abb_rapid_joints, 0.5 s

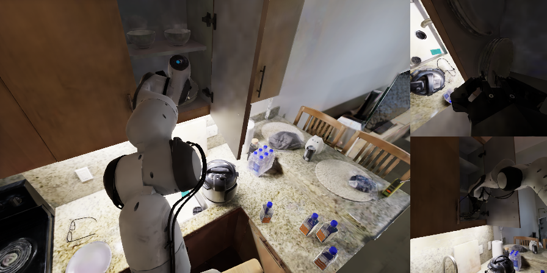R joints 6 28 -30 -76 29 142 71, 819 -228 741, 68 -14 -72, 71 -14 69, 27. Camera -94 -19 1199, 73 -29 -62, -36 -93 1
MoveAbsJ [6.2,27.9,-30.0,-75.5,28.8,142.1,71.5], vmax, fine, tool0;
g_MoveTo 27.2;

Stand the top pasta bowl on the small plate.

g_MoveTo 0.4;
